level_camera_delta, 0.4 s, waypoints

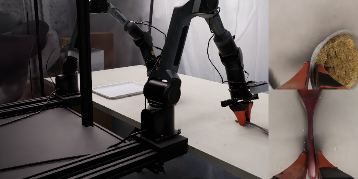R 372 362 959, 19 94 -29, -85 0 -53, 13. L 112 330 1318, 31 89 -33, 24 -41 -88, 6. Camera 377, 0 26 97, 100 0 0

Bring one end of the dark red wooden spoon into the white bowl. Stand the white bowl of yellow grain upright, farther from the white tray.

R498472498499500501487 L500472502500500500494
